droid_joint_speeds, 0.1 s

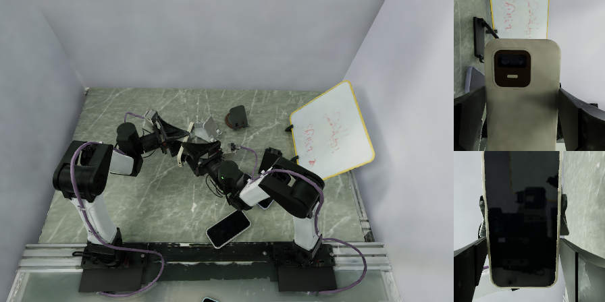R joints 53 111 39 73 16 90, 310 81 160, 81 59 1, 0 1 -100, 76. L joints -9 109 40 66 57 -86, 359 90 161, 43 -90 -1, -1 -2 100, 76. Camera -172 -12 954, 52 -4 -85, -1 -100 4

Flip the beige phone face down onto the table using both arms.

[0.00, 0.00, 0.00, 0.01, 0.00, -0.02, 0.31, 0.00, 0.06, -0.02, 0.17, 0.00, -0.08, 0.32]
